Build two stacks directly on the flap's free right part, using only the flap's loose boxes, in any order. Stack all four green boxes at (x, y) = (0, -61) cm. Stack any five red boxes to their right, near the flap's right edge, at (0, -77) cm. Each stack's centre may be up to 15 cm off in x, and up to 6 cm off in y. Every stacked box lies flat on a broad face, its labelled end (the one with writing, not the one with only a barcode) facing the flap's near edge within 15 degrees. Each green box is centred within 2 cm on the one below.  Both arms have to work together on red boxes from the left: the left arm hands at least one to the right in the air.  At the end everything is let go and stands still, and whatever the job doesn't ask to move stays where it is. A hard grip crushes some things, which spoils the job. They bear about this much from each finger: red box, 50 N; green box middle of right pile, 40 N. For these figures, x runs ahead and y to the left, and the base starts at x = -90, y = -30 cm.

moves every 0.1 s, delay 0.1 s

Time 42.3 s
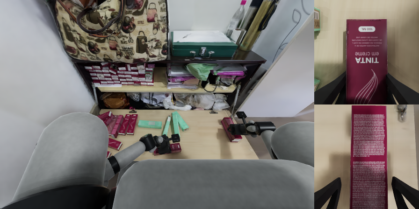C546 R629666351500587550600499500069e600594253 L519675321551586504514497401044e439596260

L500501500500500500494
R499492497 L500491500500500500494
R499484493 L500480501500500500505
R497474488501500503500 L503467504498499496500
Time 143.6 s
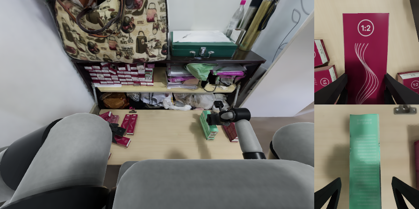C546 R589648356500587550600500500069e583604254 L439660328529595489470498405042e412566257

R503494494 L539497499500499499500
R502497495 L526499499
R502496494 L526500503
R502495493500500501500 L532501504
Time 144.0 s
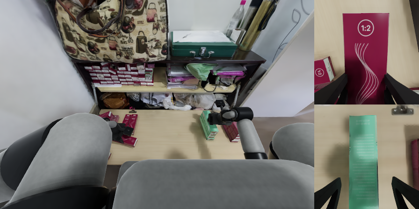C546 R589645355500587550600500500069e583604254 L449660328529595490473498404042e412567257

R503493493 L543499505499500498500
R502497494 L530498503
R503493493500500501500 L526498505
R506488492 L531499505499499500500
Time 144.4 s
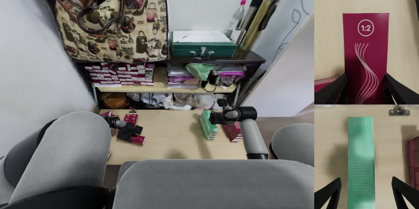C546 R591642354500586551600500500069e585604253 L462660330529595490474498403042e416573259

R508484492501500501500e511496492 L541499506
R504491493e510496493 L532498503
R509493493501500499500 L528498505
R509492493 L531499507500499500500
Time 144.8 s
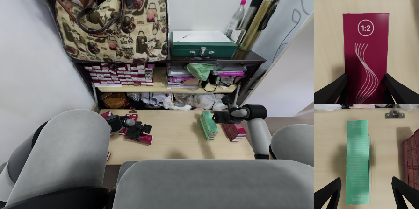C546 R594636352500585552600500500069e588603251 L474661333530595490475498403042e421579262

R510489494501500500500 L540499508
R505493495 L530500503
R503495495501499501500 L527499505
R504496493 L529501508499499501500
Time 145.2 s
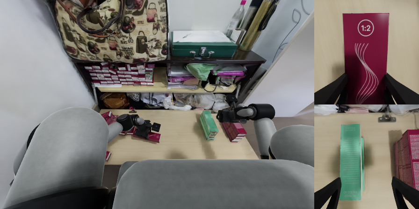C546 R597632351500584554600500500069e590602250 L486661336530595492476499403042e427584266

R507493494501500500500 L538501508
R504495495 L532498504
R502497495501499501500e508496493 L528498506499499499500
R503497495e510495491 L529501508
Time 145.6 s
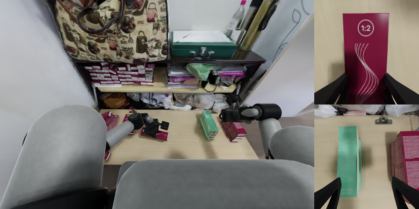C546 R599629350500583556600500500069e591601248 L498661338531595492477499403042e434588270

R509495495502501499500 L537502507
R505497496 L531498503
R502499496 L528497506499499499500
R502497496501499501500 L530501508
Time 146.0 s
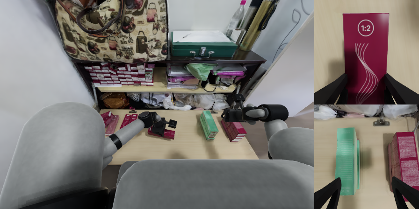C546 R602627349501582558600500499069e594600246 L509662341531595492479499402042e442591274

R504495496502500501500e508496491 L538502507
R502498497 L532498503
R504500496501500499500 L528497506500500499500
R505500496 L530500508
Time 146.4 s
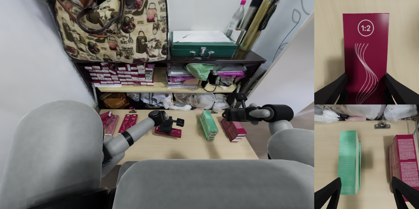C546 R602624349499580560600501500069e596598245 L520662344531595492480498402042e451592279

R504499495501500500500 L538501508499499500500
R501499497 L532497505
R501500497 L529496508
R500500497501499501500 L527499509501499499500
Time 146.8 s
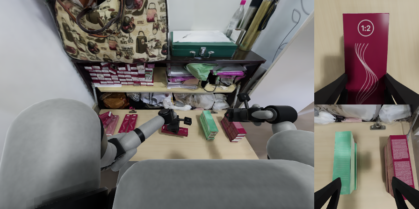C546 R604623349501579561600500499069e596598243 L532663347531595491481497402042e461593284

R501499497 L526501507
R500500497501499500500 L525497506
R498500498 L520497505
R499501498e505497495 L514499503500499500500
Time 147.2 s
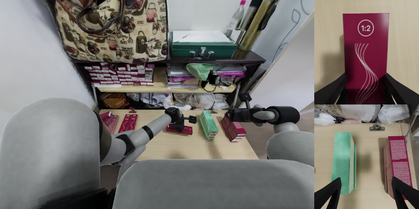C546 R605623348500578563600500500069e597597242 L540664349531595492482497402042e469592287

R500500498501500501500e505496495 L512500502
R503501497 L511499502
R503503496 L510499502
R502502496 L509499503
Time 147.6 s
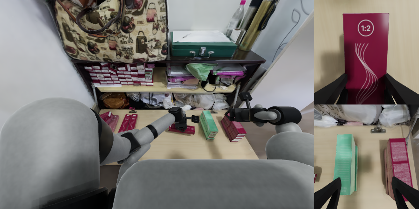C546 R605622349499577564600501500069e598596241 L544664350531595492483497401042e473591288

R503501497501500500500 L510499503
R502502497 L510498502
R499503497 L508498502
R499502497 L505498502
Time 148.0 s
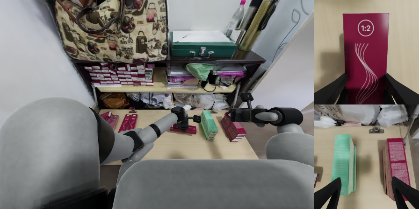C546 R606621348500576565600500500069e598596240 L546665351530595492483497401042e476591289

R499502498 L502499501
R499502498
R499502498 L501499501
hold
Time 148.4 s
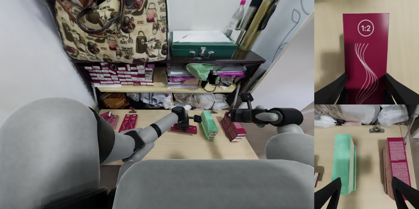C546 R606622348500576564600500500069e598596240 L547664351530595492483497401042e476590289

hold
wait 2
L501506500
L500512500
L500515499
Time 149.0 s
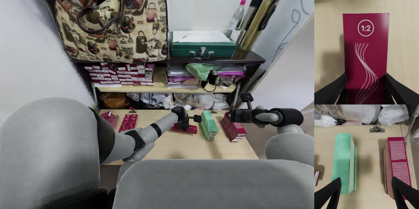C546 R606622348500576564600501500069e598596240 L547666352531595492483498402042e477590289

L500514499
L502512498
L502511498
L502510498
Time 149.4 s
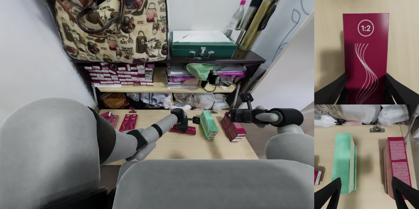C546 R606622348500576564600501500069e598596240 L547671352531595493483498402042e479590290

L502509499
L502508498
L501507498
L501504498500499500528
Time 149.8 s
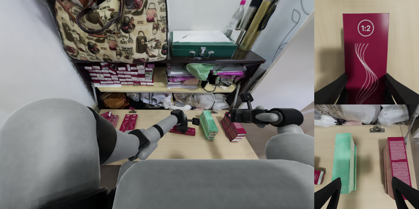C546 R606622348500576564600501500069e598596240 L547673352531595493483498402042e480590290

L501503498500499500528
L501502498500500500518
L501501498
L501502498
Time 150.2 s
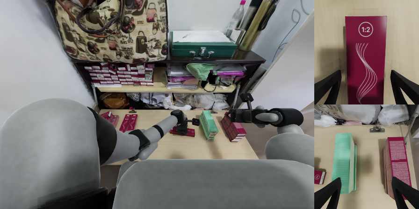C546 R606622348500576564600501500069e598596240 L547674352531595493483498401068e481590290

L500502498
L500502498
R495502500499496500500 L498493499
R490504501499492500500 L495484501
R485505502499487499500 L489477500
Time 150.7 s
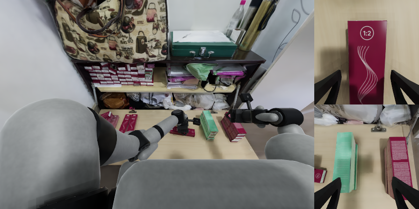C546 R604622348496577564600501505069e601594239 L549669352532595495483500401068e478590289

R481508501498483499500e527474497 L478477500
R478510501498484498500e525475500 L468482498
R476513501497486498500 L463488497
R475514500497488499500 L460493496498500502500
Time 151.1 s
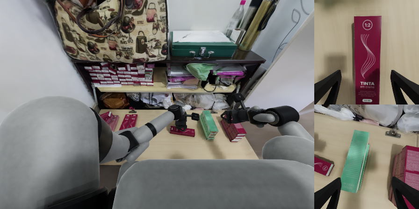C546 R594625348483578560596500527069e609586239 L540660353533594495483501401068e468590288

R475514502499488499500 L459496495498500502500
R473515504500488499500 L459495496
R470516504499488499500 L458496496
R483509505500493498500 L468499498
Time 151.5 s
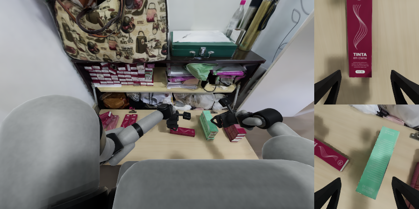C546 R582633347473580554590501544069e612582242 L526657352532595495484500401068e456589286

R485510507500493498500 L470499497
R480517507500491498500e506489518 L467496495
R474523504499489499500 L459495496
R489512507501493498500 L467500496
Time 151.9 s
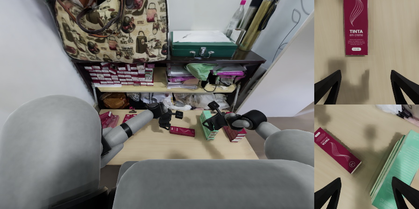C546 R572641347468582548584501555069e613579247 L514654352532595495483501401068e447587283

R493508508501493499500 L470499495
R491512507501490499500 L467496495
R486518503499488499500 L461494496
R492511504500493499500 L467499496
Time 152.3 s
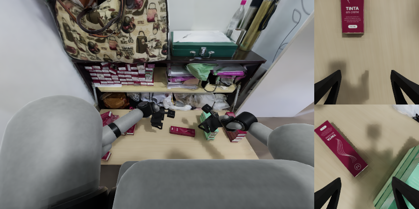C546 R568646348464582543576500565069e613578251 L504652352532595496483501401068e439584280

R496503508501493500500 L471500493e484497489
R496504506501490500500 L469497493e482495488
R496507504499489499500 L463495494
R497504503500493499500 L468499495
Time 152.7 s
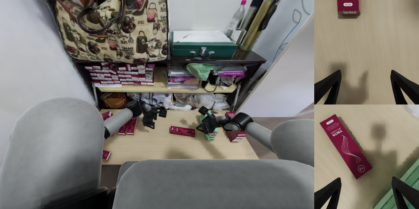C546 R566650348458583537567500574069e613577255 L492650351532595495483501401068e432582276

R498501505501493499500 L474499494
R497502504500491499500 L477498494
R498504503499492499500 L476497495
R498502504500494500500 L475498497
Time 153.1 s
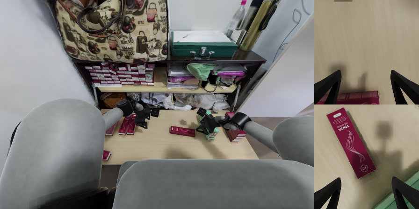C546 R565652348456584531558501581069e613575257 L482649350531595495483500401068e427578273

R498501504501495500500 L483499495
R499501503501497500500 L490500495
R497504503500491499500 L491500496
R496506502499486499500 L491499497
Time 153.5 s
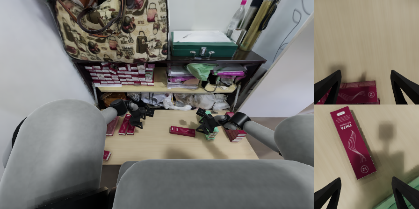C546 R564654348453584526549501587069e613575259 L476648350531595495483500401068e424576272

R497503504499489499500 L492499498
R498501506500488499500 L492500498
R496504504499484499500 L492500497
R496505503499483499500 L490500497
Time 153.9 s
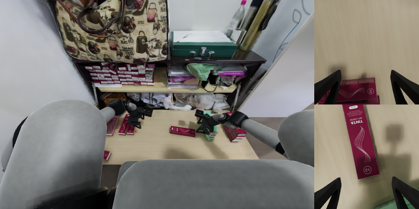C546 R564656348450586514531503595069e611575263 L474647350531595495483500401068e423575271

R495503504500484500500 L491500498
R497500504500491500500 L495500498
R499499503 L497501498
R499499502 L497501497
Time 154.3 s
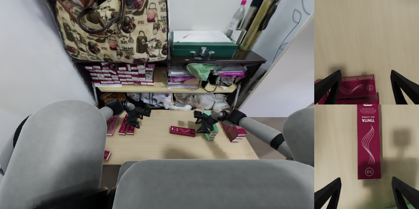C546 R563657348449586506517503598069e610575266 L472647350531595495483500401068e422574271

R499500502 L497501497
R499500502 L497501498
R499500502 L498500499
L498500499
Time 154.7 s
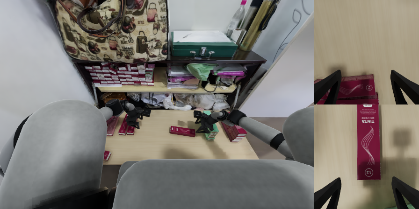C546 R562656348449586506517503598069e610575266 L472647349531595494483500401068e422574271

hold
hold
hold
hold
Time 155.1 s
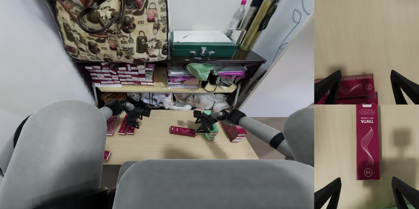C546 R562657349449586506517503598069e609575266 L471647349531595494483499401068e422574271

R496508501
R492514502
R487517501
R487517502
R488517503
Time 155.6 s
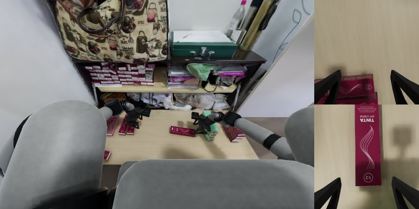C546 R560663349450586505517504598069e606579268 L471647349531595494483499401068e422574271

R488516503
R488514503
R490513503
R491512502
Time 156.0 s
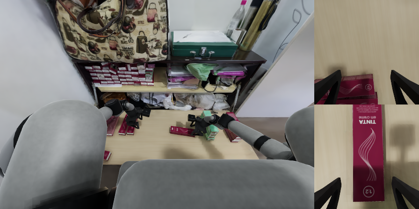C546 R556668350449586505517504598069e602583269 L471647349531595494483499401068e422574271

R491512502
R491511502
R492510501
R494508501
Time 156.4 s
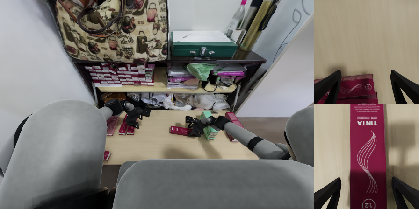C546 R553673350450586505517504598069e599585271 L471647349531595494483499401068e422574271

R495508501
R495507501
R495506501
R496504501501499500494
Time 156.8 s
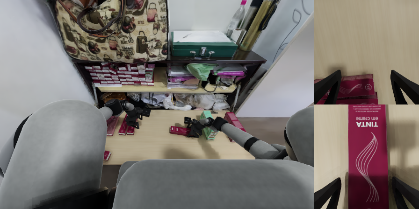C546 R552675350449586505517504598069e597587271 L471647349531595494483499401068e422574271

R498502500501500500494
R499500501501500500489
R500500502501500500489
R500500501501500500489
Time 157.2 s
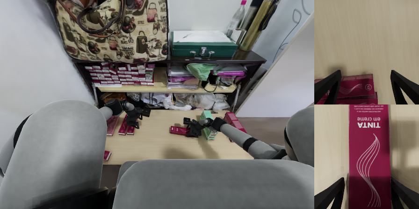C546 R551676350450586505517504599054e596587272 L471647349531595494483499401068e422574271

R500499502501500500489
R500500501501500500489
R500500501501500500489
R500500500501500500489
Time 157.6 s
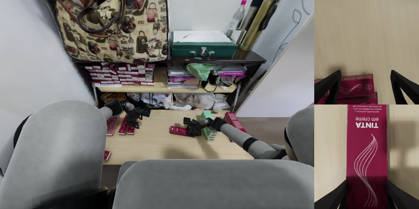C546 R551676350450586506517504598042e596587272 L471647349531595494483499401068e422574271

R499500500500500501489
R498500500500500501494
R500501499500500500494
R501491499500500500494
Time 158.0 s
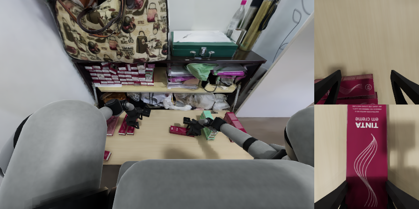C546 R551676351449586506516503599042e597587271 L471647349531595494483499401068e422574271

R501480501500500500505
R505466501500502500500
R509456501499505499500
R517449501500509499500
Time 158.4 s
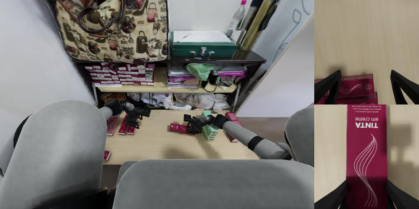C546 R550666350449586507518503598042e601583270 L471647349531595494483499401068e422574271

R525446503500513499500
R536450502500517498500
R539456498500518498500e524476480
R538473493499516498500e518483480
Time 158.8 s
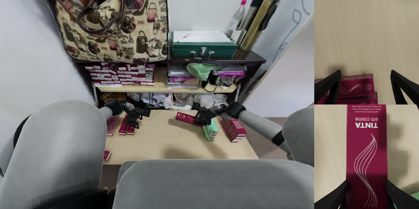C546 R560642353452586518538501593042e612573265 L471647349531595494483499401068e422574271

R535488491498513499500
R533493490497512500500
R522495494498508499500
R525497497499508499500
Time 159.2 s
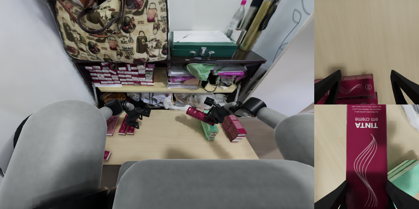C546 R574635352457586526554502584042e618566258 L471647349531595494483499401068e422574271

R530497496500511500500
R539497496500513498500
R525501493498508499500
R523504492498508500500
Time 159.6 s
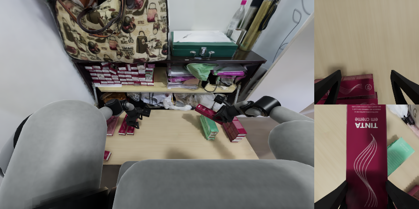C546 R586632352462586533566501575042e620563254 L471647349531595494483499401068e422574271

R531504494499511500500
R538504496499512499500
R527506494498509499500
R521506494498512500500
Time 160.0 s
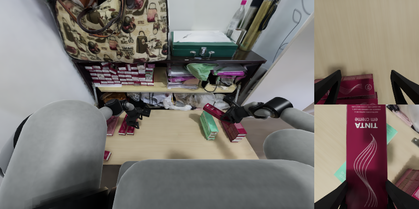C546 R599632351467587538577501564042e621562251 L471647349531595494483499401068e422574271

R520504496499515500500
R515503498500512500500
R511505497500514501500
R512504498500517500500
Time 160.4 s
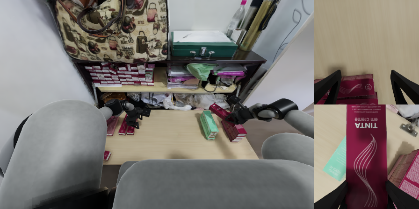C546 R605632350475587542586500551042e621565248 L471647349531595494483499401068e422574271

R507501499500512500500
R503500500500512501500
R506498502501514500500
R505497503501511500500
